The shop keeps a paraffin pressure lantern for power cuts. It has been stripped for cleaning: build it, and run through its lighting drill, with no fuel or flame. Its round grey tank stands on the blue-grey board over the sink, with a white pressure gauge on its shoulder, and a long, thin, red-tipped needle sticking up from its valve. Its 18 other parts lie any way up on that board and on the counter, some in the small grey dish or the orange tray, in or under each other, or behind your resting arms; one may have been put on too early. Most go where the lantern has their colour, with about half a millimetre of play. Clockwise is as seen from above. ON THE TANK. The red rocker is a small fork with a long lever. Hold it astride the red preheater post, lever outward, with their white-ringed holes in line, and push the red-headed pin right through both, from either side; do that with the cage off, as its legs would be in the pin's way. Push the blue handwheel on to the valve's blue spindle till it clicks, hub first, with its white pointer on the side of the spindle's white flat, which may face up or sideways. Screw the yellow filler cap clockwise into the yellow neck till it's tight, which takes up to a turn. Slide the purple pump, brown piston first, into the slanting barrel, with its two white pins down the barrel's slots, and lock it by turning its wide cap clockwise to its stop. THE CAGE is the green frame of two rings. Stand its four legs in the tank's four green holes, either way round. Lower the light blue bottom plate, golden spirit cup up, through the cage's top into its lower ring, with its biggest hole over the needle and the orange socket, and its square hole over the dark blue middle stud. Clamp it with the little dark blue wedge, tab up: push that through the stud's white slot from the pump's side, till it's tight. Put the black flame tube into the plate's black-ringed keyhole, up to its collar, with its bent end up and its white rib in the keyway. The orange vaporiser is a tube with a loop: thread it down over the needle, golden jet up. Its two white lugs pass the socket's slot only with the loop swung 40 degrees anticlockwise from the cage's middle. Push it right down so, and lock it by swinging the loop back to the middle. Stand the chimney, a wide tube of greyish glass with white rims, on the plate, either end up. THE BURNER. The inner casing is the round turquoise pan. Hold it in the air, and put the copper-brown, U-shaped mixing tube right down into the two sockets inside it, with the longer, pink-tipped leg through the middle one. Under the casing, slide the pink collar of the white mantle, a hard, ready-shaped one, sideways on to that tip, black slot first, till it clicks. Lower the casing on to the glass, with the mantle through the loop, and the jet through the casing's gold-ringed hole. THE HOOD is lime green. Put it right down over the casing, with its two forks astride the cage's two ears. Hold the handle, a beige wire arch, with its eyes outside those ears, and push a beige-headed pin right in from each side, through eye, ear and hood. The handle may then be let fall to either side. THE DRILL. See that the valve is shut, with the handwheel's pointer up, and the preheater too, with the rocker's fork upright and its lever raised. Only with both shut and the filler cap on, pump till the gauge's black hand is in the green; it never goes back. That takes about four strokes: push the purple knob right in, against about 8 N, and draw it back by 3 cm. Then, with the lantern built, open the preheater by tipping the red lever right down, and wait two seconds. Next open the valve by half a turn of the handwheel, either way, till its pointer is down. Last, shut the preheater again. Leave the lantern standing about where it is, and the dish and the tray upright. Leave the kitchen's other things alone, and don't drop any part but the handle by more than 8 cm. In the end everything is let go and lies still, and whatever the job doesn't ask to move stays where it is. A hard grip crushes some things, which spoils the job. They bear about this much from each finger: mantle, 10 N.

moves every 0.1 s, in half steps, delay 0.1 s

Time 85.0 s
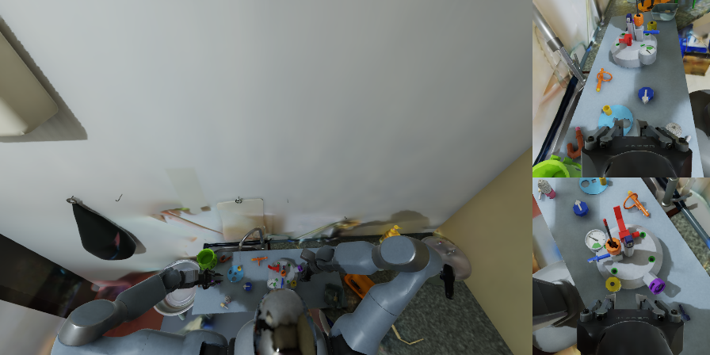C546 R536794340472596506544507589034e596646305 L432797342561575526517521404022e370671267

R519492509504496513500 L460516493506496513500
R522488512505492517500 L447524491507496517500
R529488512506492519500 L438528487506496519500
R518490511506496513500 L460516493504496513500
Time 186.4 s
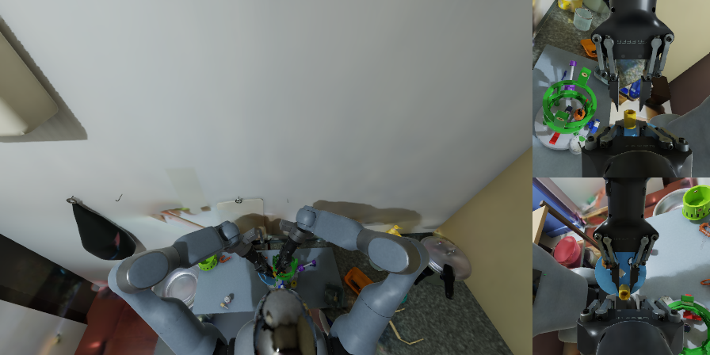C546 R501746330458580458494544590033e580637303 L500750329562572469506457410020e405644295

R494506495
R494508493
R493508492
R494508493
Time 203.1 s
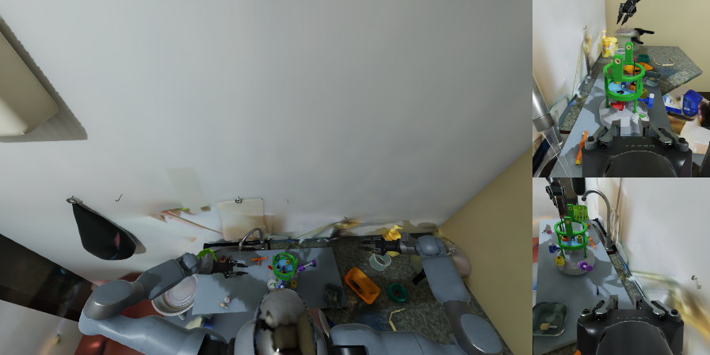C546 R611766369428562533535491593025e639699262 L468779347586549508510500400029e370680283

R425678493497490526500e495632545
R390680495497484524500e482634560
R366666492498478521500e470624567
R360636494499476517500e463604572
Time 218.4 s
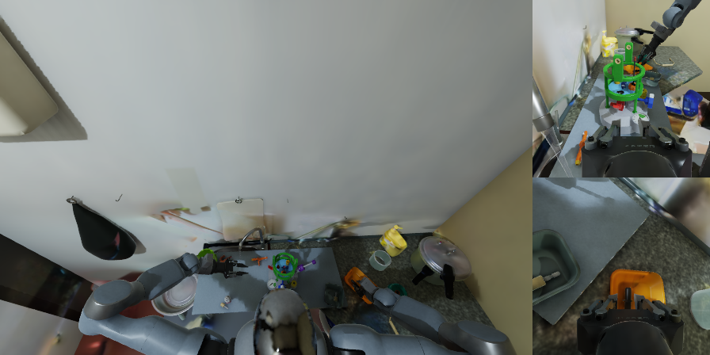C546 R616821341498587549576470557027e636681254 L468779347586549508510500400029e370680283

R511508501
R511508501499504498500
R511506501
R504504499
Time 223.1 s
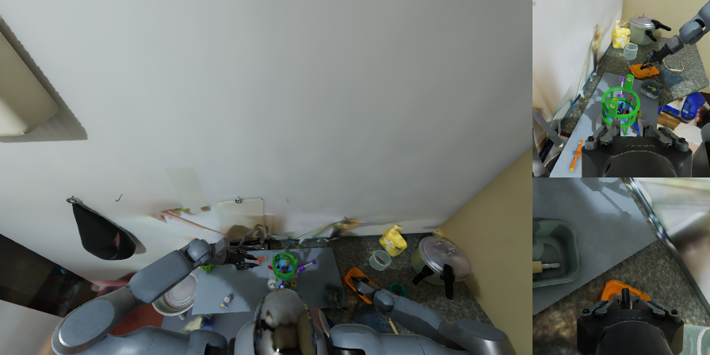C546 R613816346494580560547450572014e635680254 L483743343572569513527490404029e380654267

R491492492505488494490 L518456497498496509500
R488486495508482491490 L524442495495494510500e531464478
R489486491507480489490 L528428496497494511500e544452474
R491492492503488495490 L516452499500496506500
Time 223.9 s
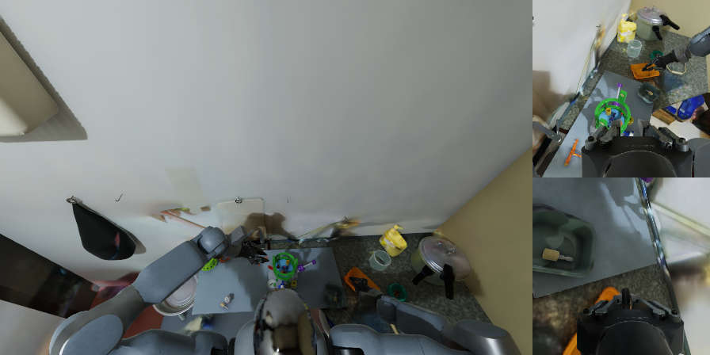C546 R609810344488575565521438575014e633674254 L495726340562578512534487407029e396638262

R483478493512472486490 L496496507
R478476490512468486490 L497496505
R476476490512470486490 L499496502
R470474492512470484490 L501496502e528482488
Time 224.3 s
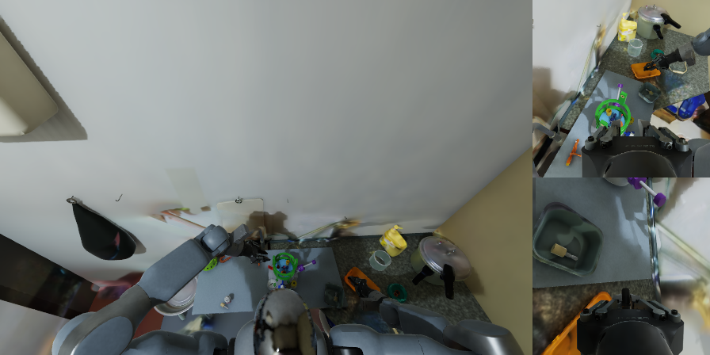C546 R605805344482570569501430572014e632671253 L494726341561578513535488407029e402634260

R467474493512470484490 Le533480486
R460472499512468484490
R456472501511468482490
R454470501511468482490
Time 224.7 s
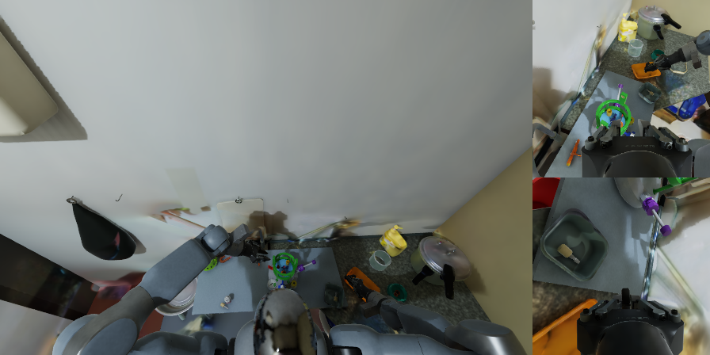C546 R598800343474567569475426562014e630667253 L494725341561578513535488407029e405632259

R452470500512468484490 Le524486491
R452470502512470484490 Le528484489
R452470500511470482490
R450470500511468482490
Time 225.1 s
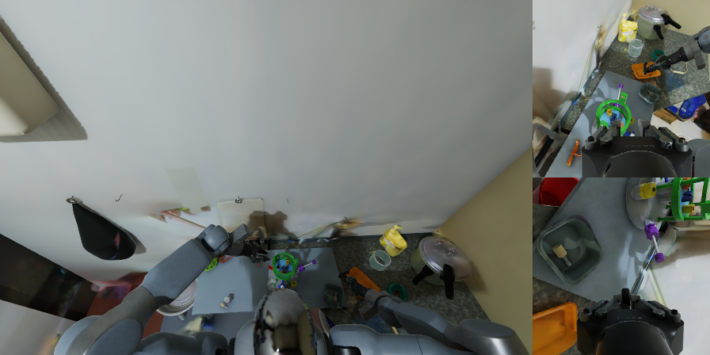C546 R588793343466565568453426547014e628664253 L494725341561578513535488407029e408631258

R452472500512468484490
R452472502512468484490
R452470502511468482490
R452470502511468482490 Le515492493
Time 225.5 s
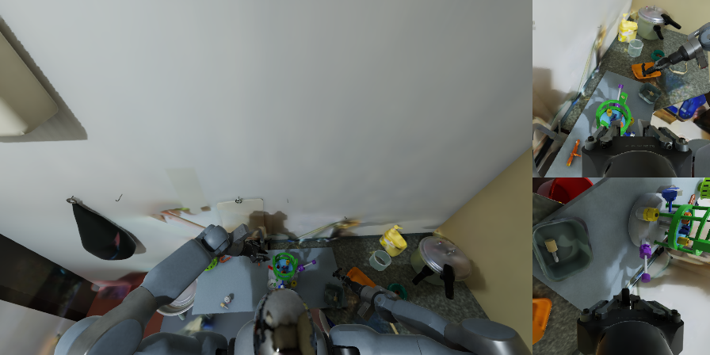C546 R578788343459564565434430527014e626661252 L494725341561578513535488407029e408630258

R452470500511468482490 Le515492493
R451472498509468483490
R449470499510468484490
R450470500512468484490
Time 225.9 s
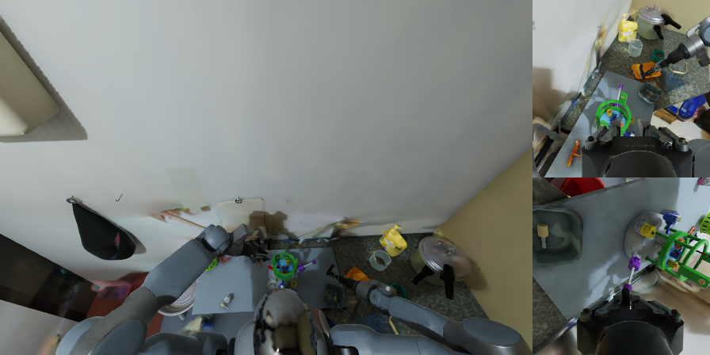C546 R569781344453565559421439505014e624658251 L494725341561578513535488407029e410630257

R452470502512468484490
R450470500511468482490
R452470502513468481490
R450468500512466484490
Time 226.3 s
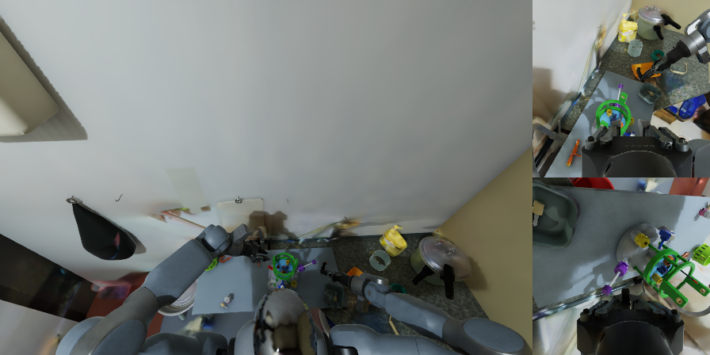C546 R559776344448567553416450480014e622656251 L494725341561578513535488407029e410630257

R452468500512468484490
R452468502513468481490
R450470500511468482490
R450470500512466484490 Le509496495
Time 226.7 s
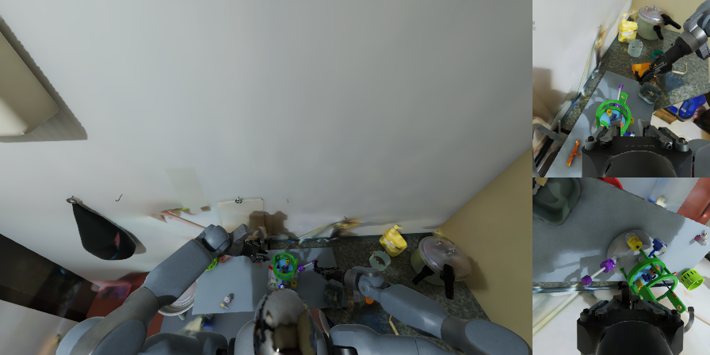C546 R550770344445570546417464457014e622655250 L494725341561578513535488407029e410629257

R449470499512466484490 Le509496495
R449470499512468484490
R450472500511468482490
R450472500511466482490
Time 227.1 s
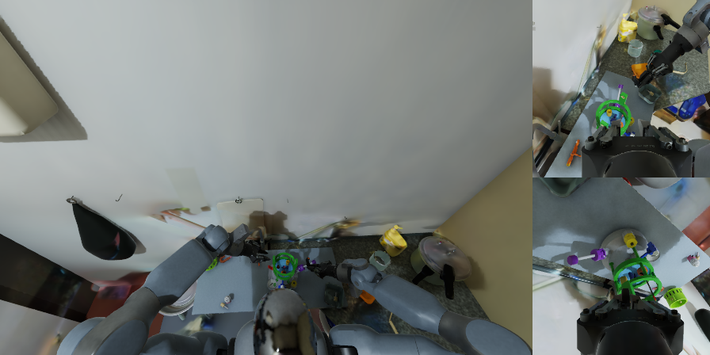C546 R539763344445574538428481433014e623656253 L494725341561578513535488407029e411629257

R450470500512466484490
R452470500512468484490
R452472500511468482490
R454474499511466482490
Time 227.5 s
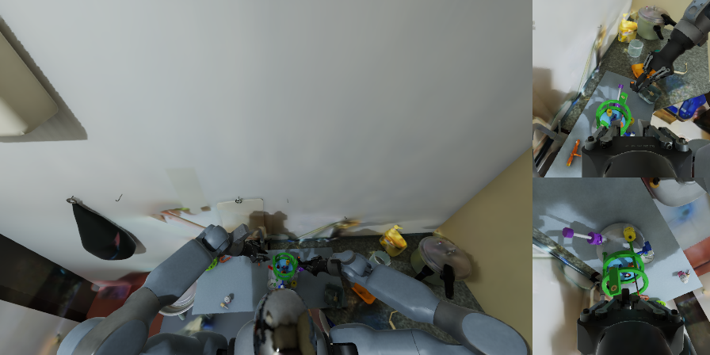C546 R530757344446578533442494418014e622655259 L494725341561578513535488407029e411629257

R454472501511466482490
R455472503511468482490
R455472503511468482490
R454474501511468482490
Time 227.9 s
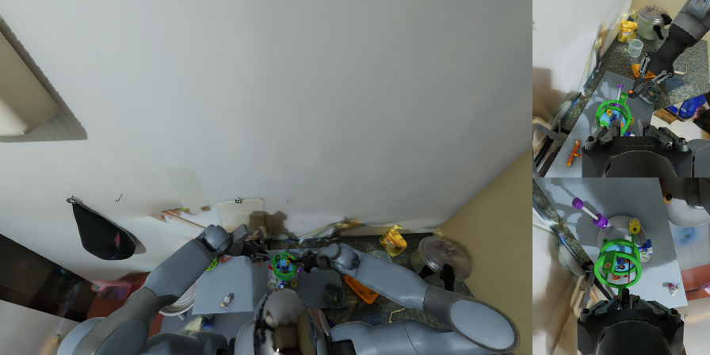C546 R521752344449582527464508407014e616648267 L494725341561578513535488407029e411629257

R452472502511468482490
R471484502505480490490
R476484503506482492490
R473484500507480489490
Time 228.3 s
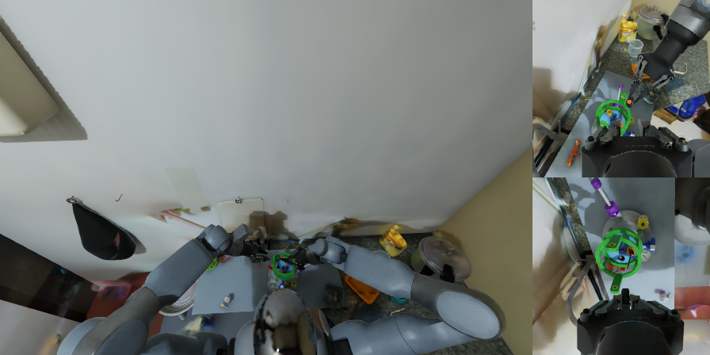C546 R513747344454586522485517403014e606640272 L494725341561578513535488407029e411629257

R470482503507480489490
R484490501505490494490
R486492502503492497490
R485492498503488495490
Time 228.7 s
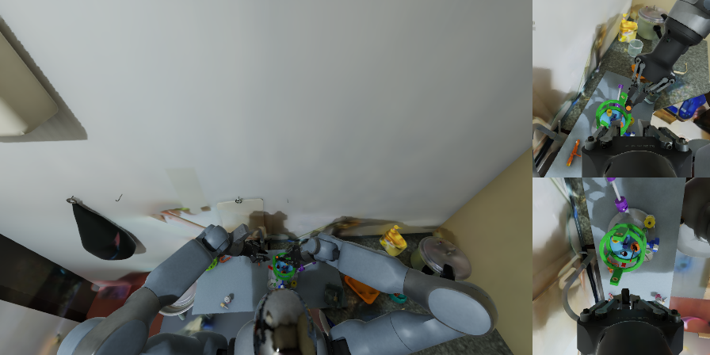C546 R509744344456587522495522402014e602637274 L494725341561578513535488407029e411629257

R484490501503488495490
R486492502503492495490
R490494501503494497490
R490496501501494498490
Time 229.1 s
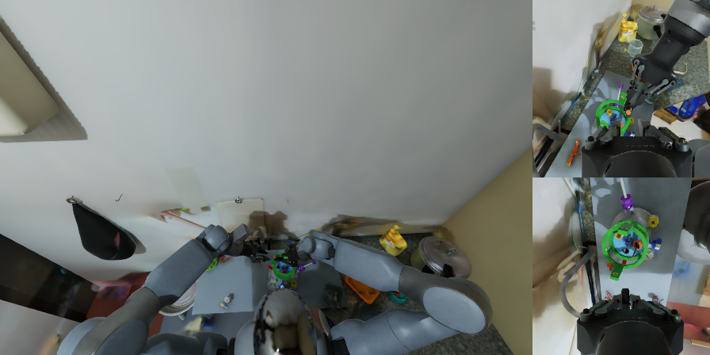C546 R507743344458588521502524403014e598635275 L494725341561578513535488407029e411629257

R489496499501494498490
R490494501503494497490
R493496498501494498490
R496498499
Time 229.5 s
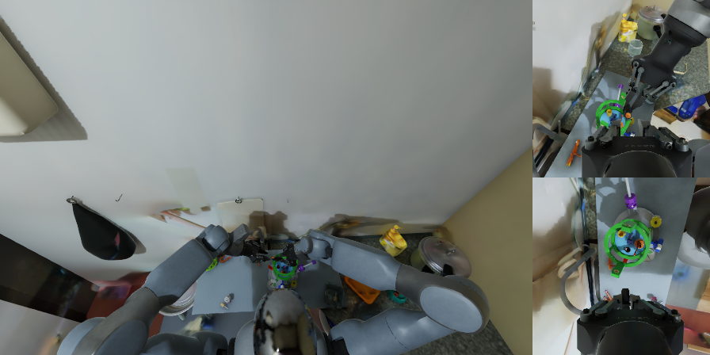C546 R505742344459589520507525403014e597634276 L494725341561578513535488407029e411629257

hold
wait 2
L507512502499496496500
L513522502500494494500
L511528497496494495500
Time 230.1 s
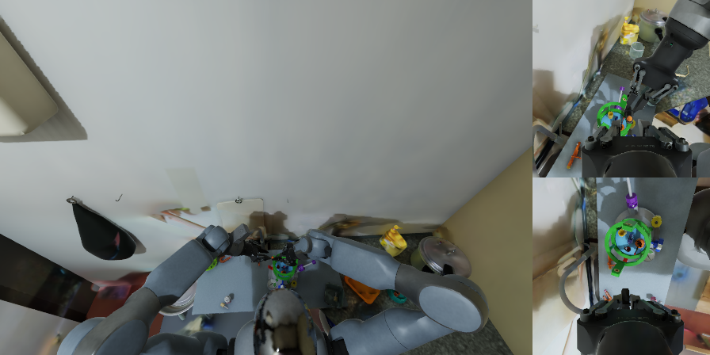C546 R505742344459589520508525404014e596633276 L496726342563576516537488408029e411629258

L511526495
L510522499
L510520497
L507514496
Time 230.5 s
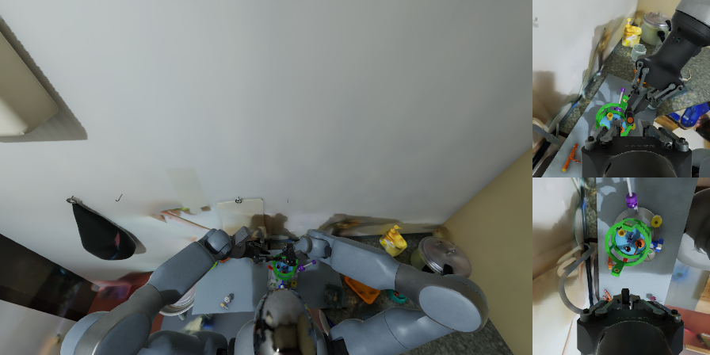C546 R505742344459589520508525404014e596633276 L497729342564576516539487409029e411629260

L507512496
L508514498
L508516498
L510516497
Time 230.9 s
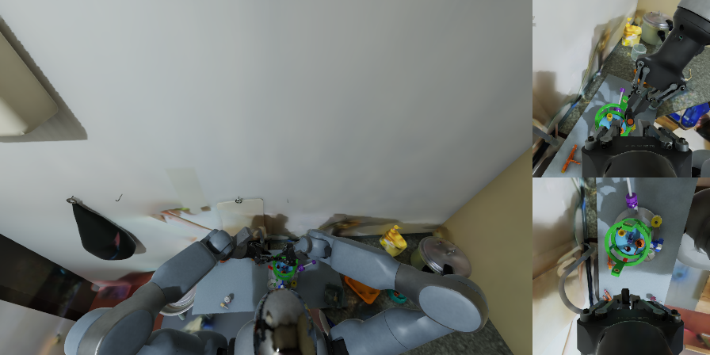C546 R505742344459589520508525404014e596633276 L498731342564576516539487409029e412629261

L508514498
L503510497500502500470
L501508496500500500470
L501508496498500501481
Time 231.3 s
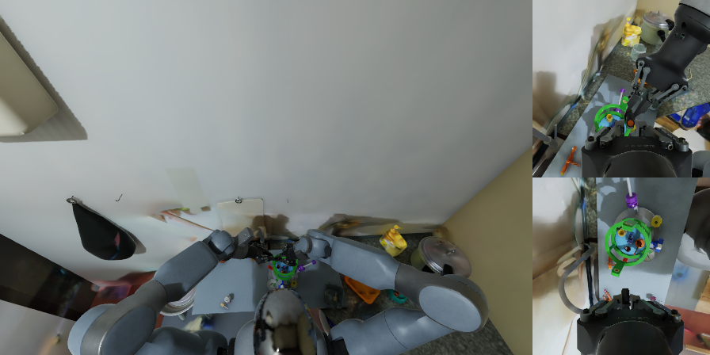C546 R505742344459589520508525404014e596633276 L500732343564575516538487409016e413629263

L501506496498500501487
L499506496498500501487
L499506496498500501487
L499506498
L499504498
hold
